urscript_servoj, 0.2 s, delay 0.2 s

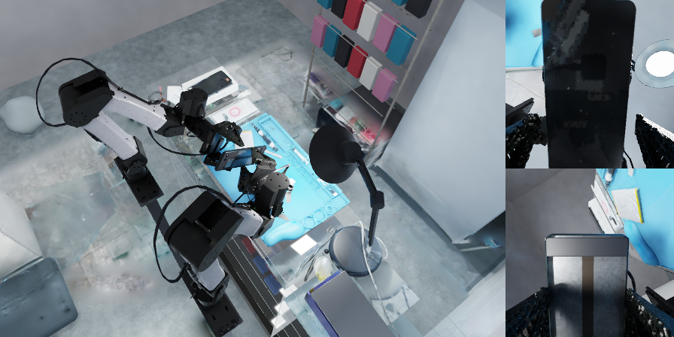R joints 16 88 26 46 -58 106, 285 -1 141, 27 95 -16, -52 0 -86, 74. L joints -11 74 21 35 64 -103, 247 23 164, 23 -96 -13, 50 0 87, 93. Camera -39 -493 1038, 30 44 -85, 83 -56 0
servoj([0.2760, 1.5357, 0.4529, 0.7993, -1.0141, 1.8540]) # right
rq_move(54) # right
servoj([-0.1994, 1.2888, 0.3684, 0.6145, 1.1094, -1.7995]) # left
rq_move(3) # left

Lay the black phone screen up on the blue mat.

servoj([0.2757, 1.5359, 0.4538, 0.8000, -1.0137, 1.8569]) # right
rq_move(97) # right
servoj([-0.1995, 1.2894, 0.3684, 0.6120, 1.1086, -1.7992]) # left
rq_move(97) # left
